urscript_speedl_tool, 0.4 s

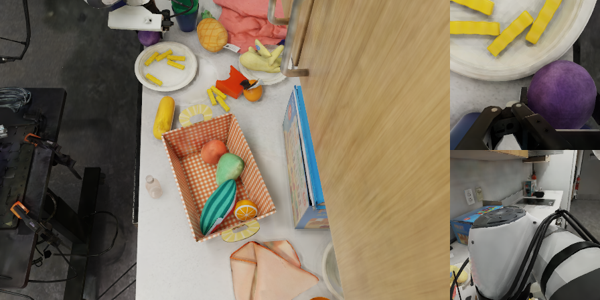R -220 822 813, 1 99 14, -100 0 10, 64. Camera 848, 0 89 46, 100 0 0

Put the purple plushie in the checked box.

speedl(in_tool([-0.001, 0.000, 0.000, 0.00, 0.00, 0.00]), a=5)
rq_move(198)
